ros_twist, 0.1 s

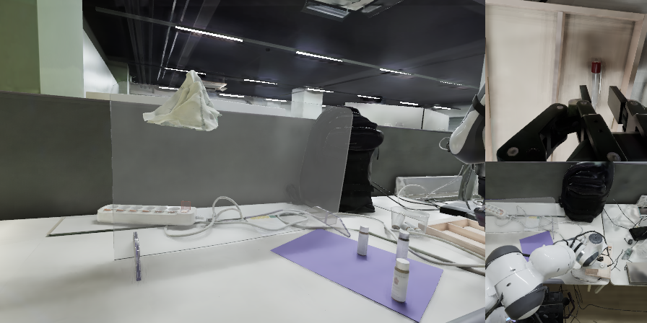R 362 -582 62, -4 -13 -99, 10 99 -14, 27. Camera 47 317 297, 92 -39 -10, -38 -92 5

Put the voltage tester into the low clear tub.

twist: {linear: {x: -0.001, y: -0.004, z: 0.002}, angular: {x: -0.02, y: 0.03, z: 0.00}}
gripper: {position: 0.027}
